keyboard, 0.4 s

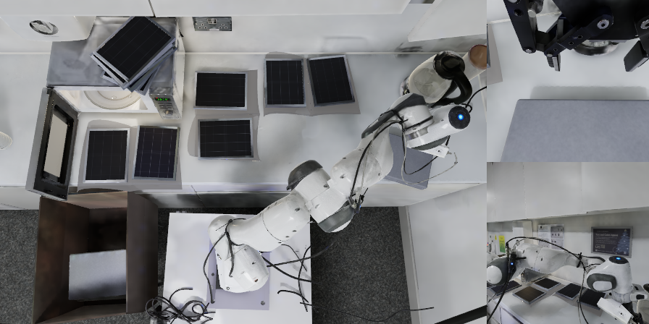R 670 1306 476, 8 96 25, 96 0 -30, 88. Camera 1410, 2 97 25, 100 -2 0

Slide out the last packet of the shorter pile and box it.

> d3 f42 w9
